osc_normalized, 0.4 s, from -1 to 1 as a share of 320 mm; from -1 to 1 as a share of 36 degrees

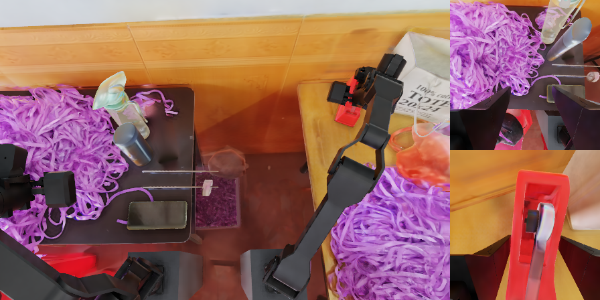R 510 -445 21, 44 -13 -89, -30 -95 -1, 56. L 194 328 259, 44 0 -90, 3 -100 1, 56. Camera 42 -37 815, 36 0 -93, -2 -100 -1

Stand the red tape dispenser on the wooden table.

[0.001, 0.000, 0.005, 0.003, -0.007, 0.008, -0.76, 0.000, 0.000, 0.000, 0.000, 0.000, 0.000, -0.32]
